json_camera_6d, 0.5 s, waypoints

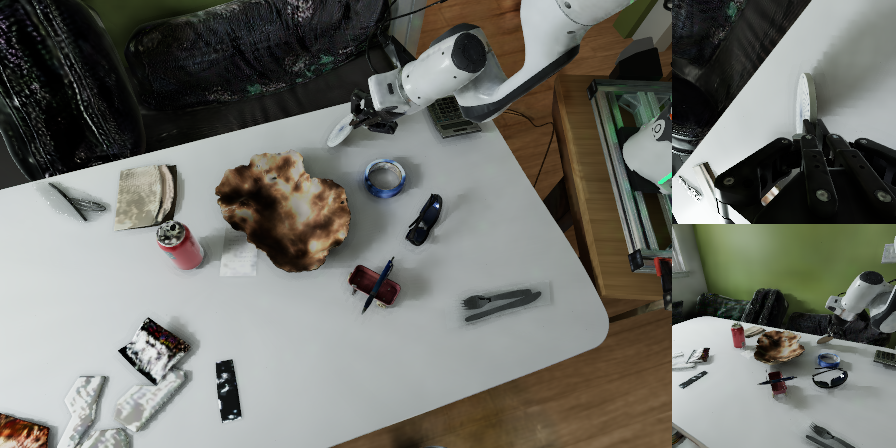R 47 -236 1016, -52 13 85, 74 57 36, 8. Camera 881, 0 -46 -89
{"arm": {"position": [0.047, -0.236, 1.016], "rotation": [0.435, -0.811, 0.391, 0.739, 0.570, 0.361], "gripper": 0.008}}

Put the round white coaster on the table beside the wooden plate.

{"arm": {"position": [0.071, -0.203, 1.051], "rotation": [0.433, -0.804, 0.408, 0.741, 0.575, 0.347], "gripper": 0.000}}
